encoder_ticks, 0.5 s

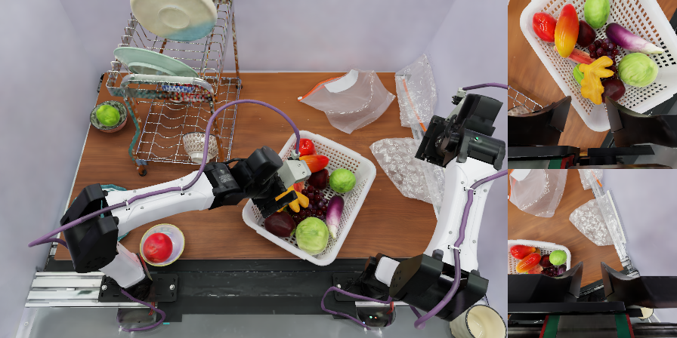R joints -25 68 76 -59 -1 0, 260 -420 253, 58 -25 -77, -40 -91 0, 38. L joints -60 90 67 -25 -2 9, 213 -43 145, 36 -57 -74, -90 -41 -12, 71. Camera -171 13 954, 49 -1 -87, 0 -100 1
1769,2824,2916,1380,2040,2046,38,1365,3068,2812,1760,2027,2151,71

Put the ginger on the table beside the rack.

1769,2824,2916,1380,2040,2046,37,1364,3114,2739,1910,2040,2159,70
